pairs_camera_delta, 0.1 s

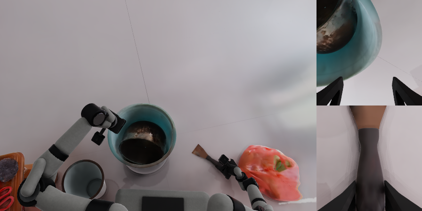R 365 360 1352, -52 -5 85, 64 -68 36, 32. L -199 69 1008, -3 7 100, -83 -56 1, 59. Camera 1373, 1 -47 -88

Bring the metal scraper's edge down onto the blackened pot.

R: position x=+0 y=-12 z=-27 rotation rx=+0.0 ry=-0.3 rz=-0.4 grip=-32 | L: position x=+0 y=+0 z=+0 rotation rx=-0.1 ry=+0.0 rz=+0.1 grip=-1
